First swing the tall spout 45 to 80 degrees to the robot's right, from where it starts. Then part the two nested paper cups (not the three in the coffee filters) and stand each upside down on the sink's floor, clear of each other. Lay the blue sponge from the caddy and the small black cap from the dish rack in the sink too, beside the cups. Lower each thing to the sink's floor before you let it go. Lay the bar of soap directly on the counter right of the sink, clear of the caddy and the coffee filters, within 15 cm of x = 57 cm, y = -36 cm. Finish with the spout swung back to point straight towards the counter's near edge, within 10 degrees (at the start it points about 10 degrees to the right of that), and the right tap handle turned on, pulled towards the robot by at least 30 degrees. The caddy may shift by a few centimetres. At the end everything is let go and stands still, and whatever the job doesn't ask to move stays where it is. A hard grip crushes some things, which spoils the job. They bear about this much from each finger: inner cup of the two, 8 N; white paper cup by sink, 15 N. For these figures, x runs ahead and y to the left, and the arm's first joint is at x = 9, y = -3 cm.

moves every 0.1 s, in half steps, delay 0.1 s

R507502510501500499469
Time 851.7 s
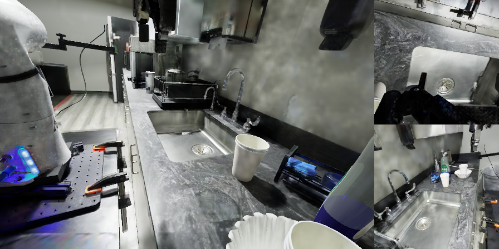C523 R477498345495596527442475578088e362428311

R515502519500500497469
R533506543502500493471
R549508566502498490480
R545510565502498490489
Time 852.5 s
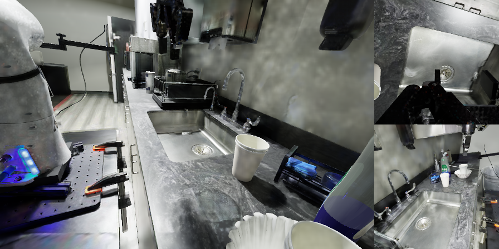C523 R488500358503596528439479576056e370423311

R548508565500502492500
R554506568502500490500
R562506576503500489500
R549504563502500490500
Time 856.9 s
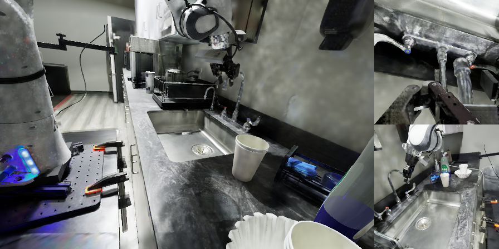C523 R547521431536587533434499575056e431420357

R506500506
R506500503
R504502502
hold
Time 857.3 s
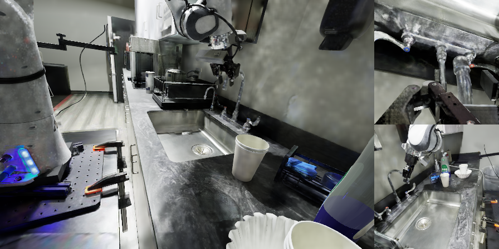C523 R547521431536587533433500574056e432420357

hold
hold
R501498499500500500476
R500498500500500500476
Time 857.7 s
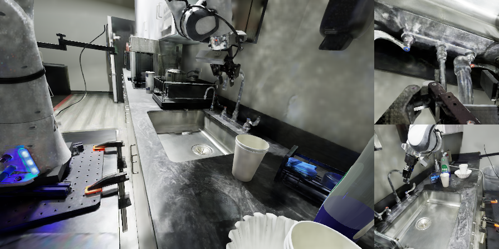C523 R548521431537587533433500574055e432420357

R499498499500500500478
R499500499500500500488
hold
hold
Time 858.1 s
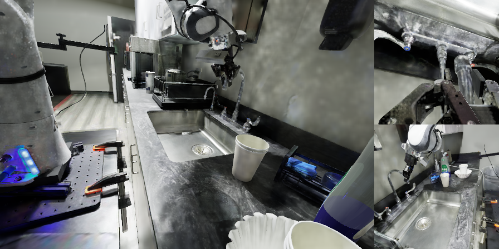C523 R548521431537587533433500574032e432420357

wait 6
R502500496500498500500
R506500492
R520500478501494499500
R532500467503492497500
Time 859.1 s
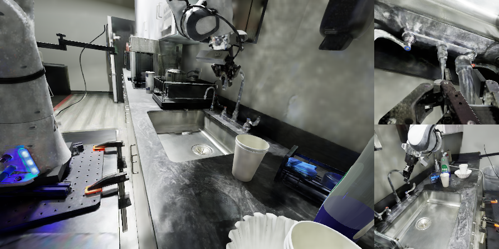C523 R548521431537587534432500573033e432420357

R553498452504488496500
R571498444504486496500
R585498447504484496500
R590500455503482497500
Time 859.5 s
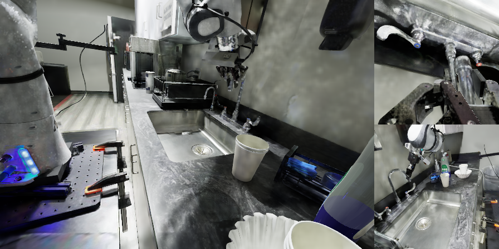C523 R554521424537585538428500569033e435421355

R568502476503486500500
R565502490503488500500
R559502499504488502500
R558502503504488502500
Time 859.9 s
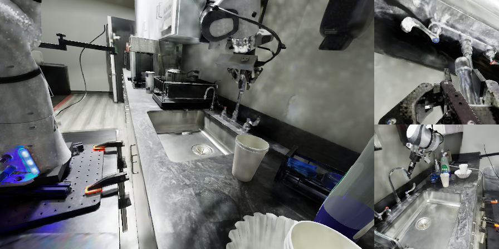C523 R565520418537584541424501565033e440423354

R547502502504490502500
R544502505504490502500
R539502507504492502500
R535502508503492503500
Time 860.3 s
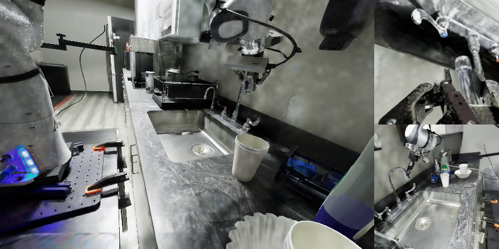C523 R571521417536582544421501562033e445426355

R531502506503492503500
R528502506503494503500
R522500506503494503500
R522500506501494501500
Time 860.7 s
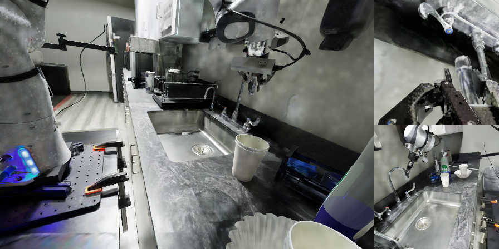C523 R575521417535582545420501560033e448428355

R522500506501494501500
R521500508
R515500507
R510502507
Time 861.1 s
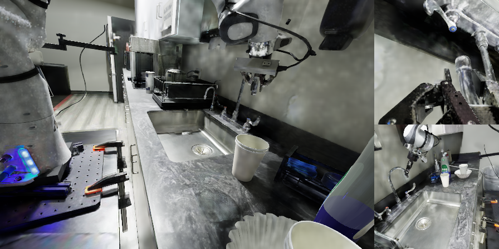C523 R577521417535582546419502559033e449429355

R506502506
R504502507
R503500506
R503500506
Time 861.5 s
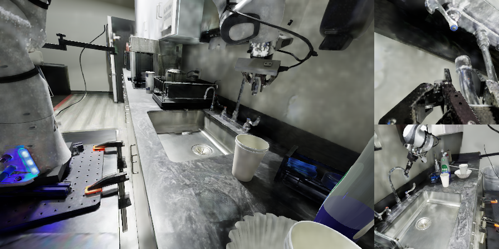C523 R578521417535582546419501558033e450430355

hold
hold
hold
hold
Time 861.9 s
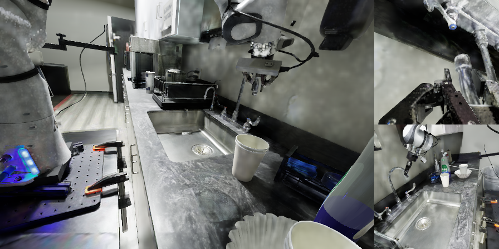C523 R579521418533582547418500557033e451431355

hold
hold
R497500497500500500528
R497500497500500500528
R495490483500500500525
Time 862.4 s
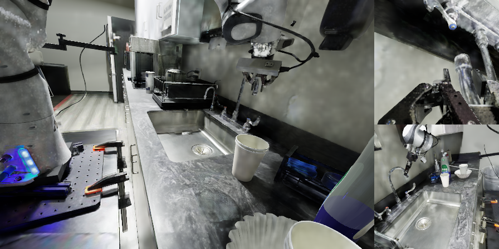C523 R579521418533582547418500558044e451431355

R491482467500500500517
R483472444496498501508
R472464424491496503500
R458474418479492504527
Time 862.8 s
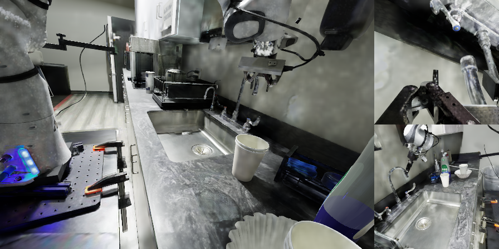C523 R580519414533582547418500558061e450430354

R448488417467490503527
R442510428457488505525
R439528442450488506517
R440538452448488506508
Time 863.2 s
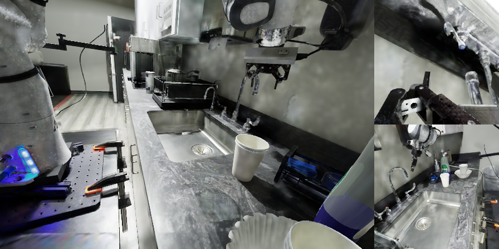C523 R576518402530588536414508551084e447427352

R443542458446488504500
R447540456446488504500
R449538452446488504500
R453536451446488504500
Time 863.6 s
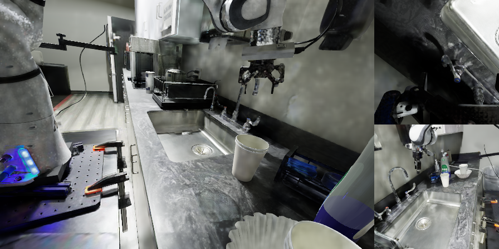C523 R570525396525596513410518539088e445426354

R456536451446488502500
R459538454446488502500
R460540455446488502500
R461542457448488500500
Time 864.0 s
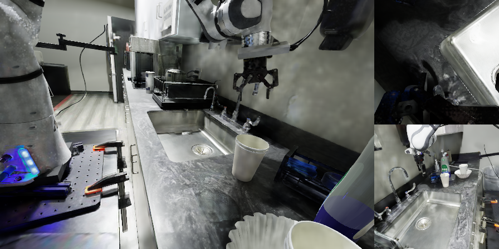C523 R564530388522597489406524525088e444427357

R464540457446488499500
R466540458446486499500
R466538458446486499500
R466538461446486499500
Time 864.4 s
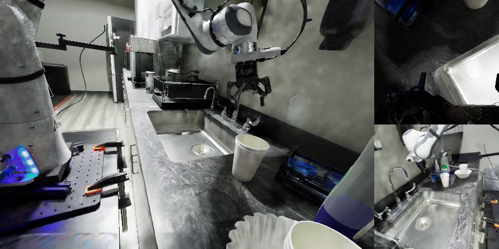C523 R559537381521591465404526510088e444428362

R467536460446486499500
R467536460446484496500
R468536461446484496500
R467536462446484496500
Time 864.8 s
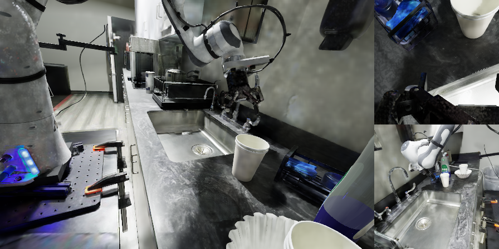C523 R555543374523579443403525495088e445431368

R468534464448482497500
R468534464448482497500
R470534463446482496500
R470534463446480496500
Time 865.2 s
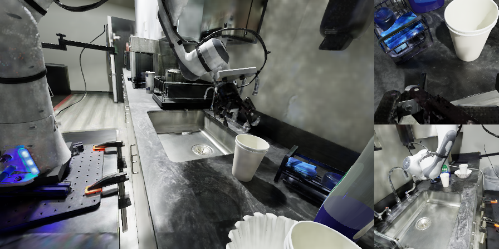C523 R550549367527562426404518481088e446436375

R471534464448480495500
R472530468451480495500
R477526475456482495500
R482520481465482495500
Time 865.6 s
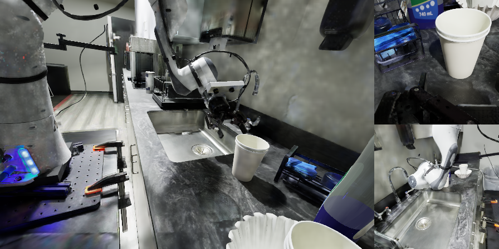C523 R545555360532541415405509469088e446442383

R489510491476486495500
R490504493480488494500
R492502494483488494500
R492502494485488493500
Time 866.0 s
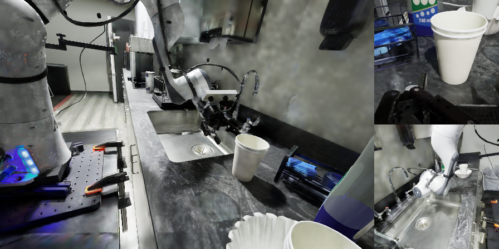C523 R543558357536530411407503464088e446447388

R490504496485488493500
R490504498486490494500
R490504498486490494500
R492504500487488493500
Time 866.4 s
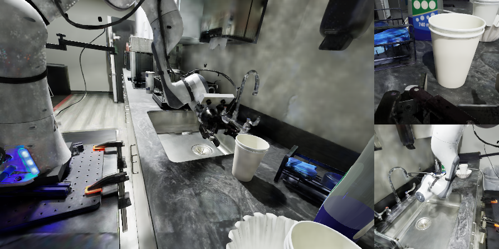C523 R542560355537523410408499461088e447450390

R494502503490490493500
R496500504495490491500
R497496506497492491500
R498494507500492492500
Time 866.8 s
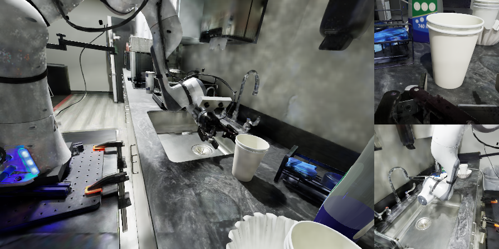C523 R541561354539519410408497460088e446452392

R500492508500492492500
R498494510502492493500
R496496507502494496500
R494498506
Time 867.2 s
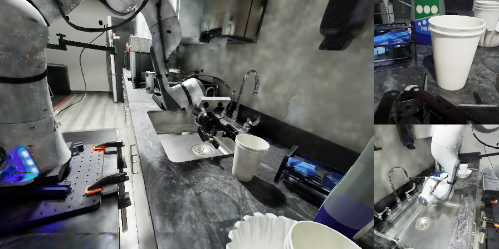C523 R542560355541517410409499458088e446452392

R496498501
hold
hold
hold
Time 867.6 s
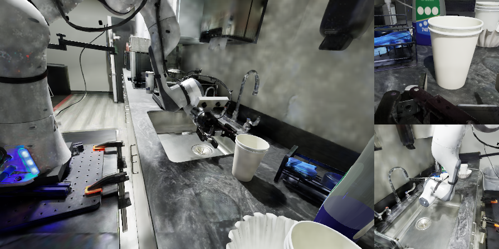C523 R541560355543516411410500457088e445452392

hold
R501504501
R501506501
R503506500
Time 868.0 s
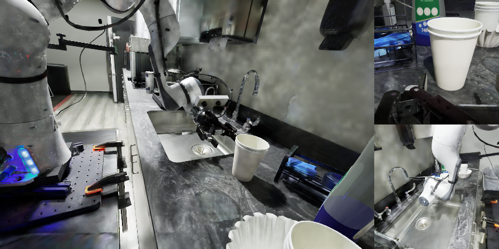C523 R541559355542517411410501457088e445451392

R501506499
R501504499
hold
hold
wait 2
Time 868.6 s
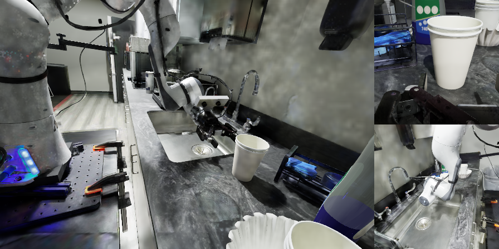C523 R541560355542518411410501457088e445451392

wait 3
R512504483
R521506464
R530508441
R533508430499498499500
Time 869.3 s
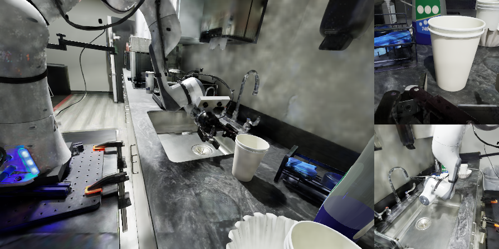C523 R542560353543518411410500457088e446451391

R531508431
R525508443
R519508457
R510506476
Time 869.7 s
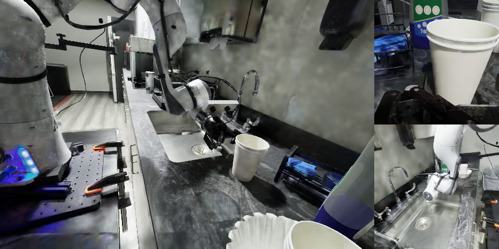C523 R547561343543518411410499456088e450451388

R510504482
R509502483
R510502482
R510502479
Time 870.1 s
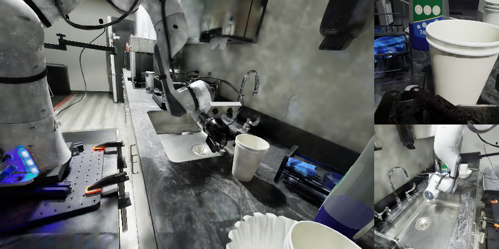C523 R548561340543518412410498456088e451452387

R510502476
R510502476500498494500
R509502480
R506502486
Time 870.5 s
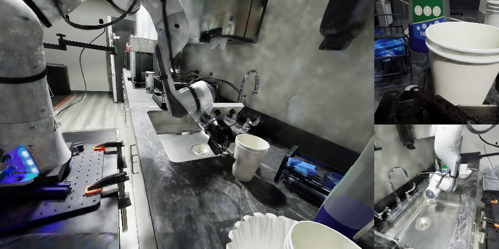C523 R550561337543518412410498456088e452452387

R503502492
R502502496
hold
hold
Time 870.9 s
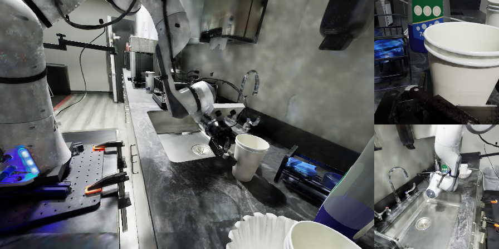C523 R550561336544518412410499455088e452452386

R501498499
R501496501
R501496504
R500496506
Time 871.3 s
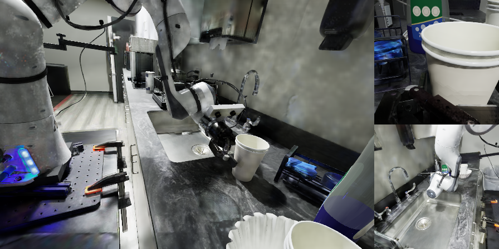C523 R550562335544518412410501456088e452452387

R500498503
R499498501
hold
hold
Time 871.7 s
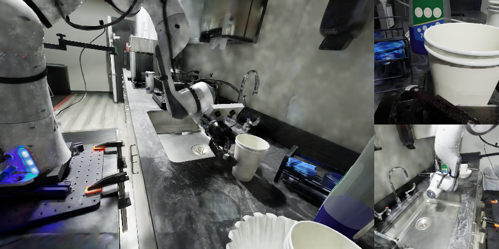C523 R551561336545517412411501455088e452452387

R499500499500500500488
R499500499500500500488
R499500499500500500490
hold
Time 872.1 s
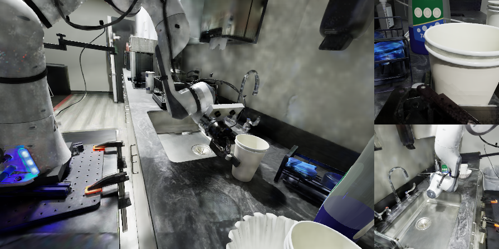C523 R550561336544517412411501455076e452452387

hold
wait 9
R500500500500500500512
R500500500500500500512
R500500500500500500510
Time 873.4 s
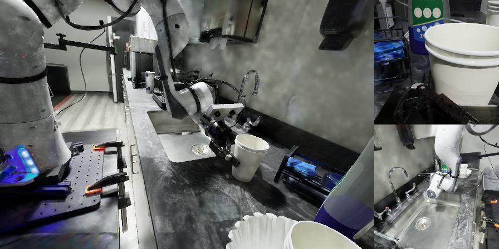C523 R550561336545517412411501455082e452452387

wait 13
R501498501
hold
hold
hold
hold
hold
hold
R500498500501502501488
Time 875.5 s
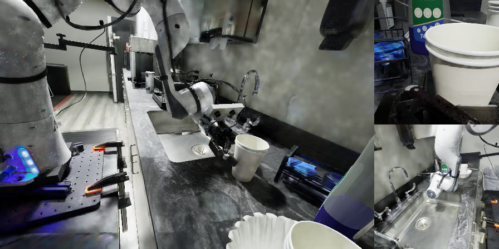C523 R551561336545517412411501455088e452452387

R500500500501502501488
R499500499501502501490
R499500499
hold
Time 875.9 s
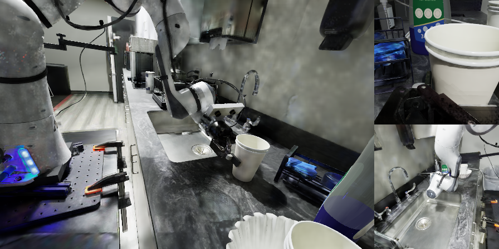C523 R551561336545517412411501455076e452452387

hold
hold
R497502497
R497502497
R497502497
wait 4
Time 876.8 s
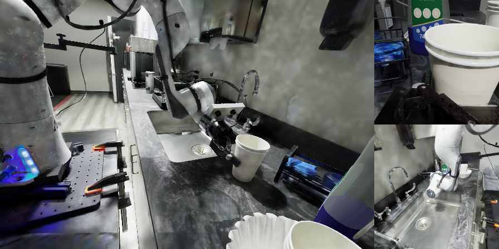C523 R550561336544518412410501456076e452452387

hold
R497488508
R494472514503498503500
R484448532508502500500
R473426547513504496500
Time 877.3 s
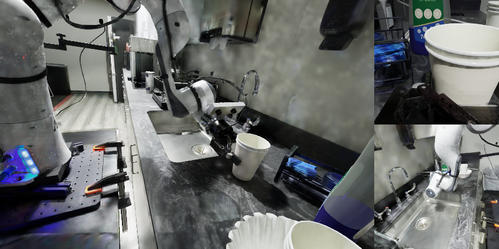C523 R551560337544519412410501455076e451450386

R459434567519512485500
R447448581520518475500
R451468561513514479500
R453486564512518472500
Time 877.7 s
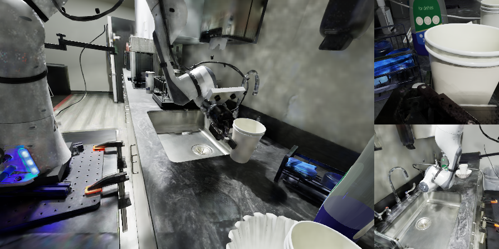C523 R548552347540527412408510461076e447443383

R456496564514522465500
R466498549509520469500
R469496560509520466500
R467496567512524461500
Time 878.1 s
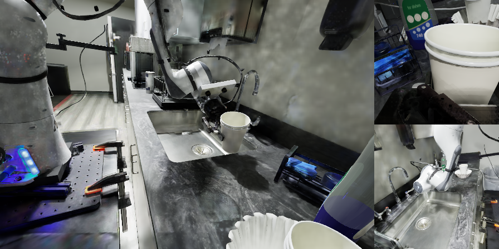C523 R542551356535531412407523471076e444442384

R475498555508520465500
R473500564509522463500
R470504570511524459500
R478504555506520466500
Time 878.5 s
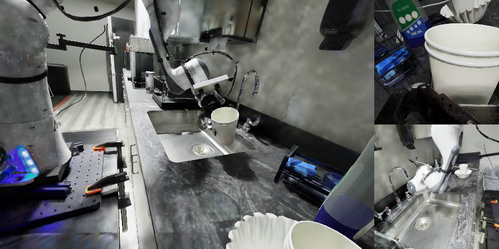C523 R538551365530535412409538484076e442442386

R485520551505520462500
R492538546507522458500
R502564537507524452500
R513584529507524449500
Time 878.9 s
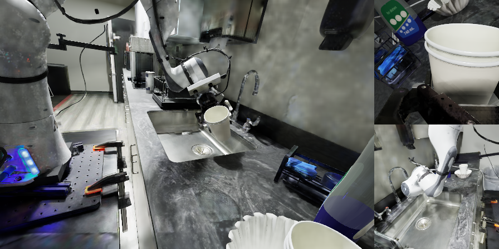C523 R535554374527539412415552497076e442445389

R517576517501518458500
R524586516504518458500
R529592516505518456500
R529580513507514461500
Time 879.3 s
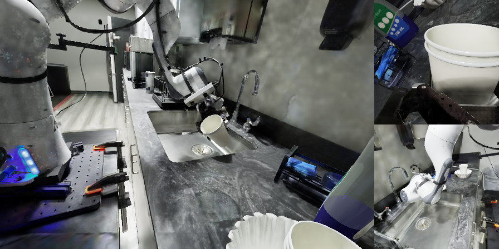C523 R536563377525539411426567509076e444453394

R532588511507514458500
R534594512508516456500
R531582509507514461500
R532590511507514461500
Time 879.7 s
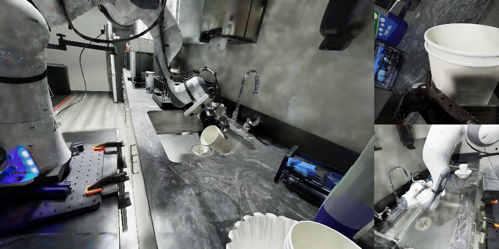C523 R539576379524541412441578520076e448463397

R534596512508516456500
R529582511507512461500
R530584508505514456500
R527586505507516452500
